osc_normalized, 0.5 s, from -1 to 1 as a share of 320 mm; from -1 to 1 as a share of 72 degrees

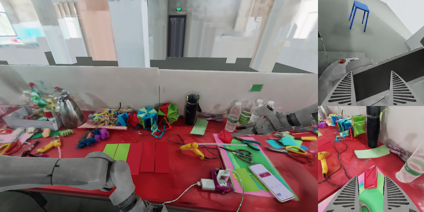R 618 -420 114, 51 51 -70, 71 -71 0, 70. L 110 -6 2, -51 -51 -69, -86 32 39, 100. Base. Camera 42 26 612, 87 0 -49, 0 -100 -1

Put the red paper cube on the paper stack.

[-0.010, -0.004, -0.012, -0.004, 0.009, 0.000, -0.20, 0.000, 0.000, 0.000, 0.000, 0.000, 0.000, -0.67, 0.000, 0.000, 0.000]
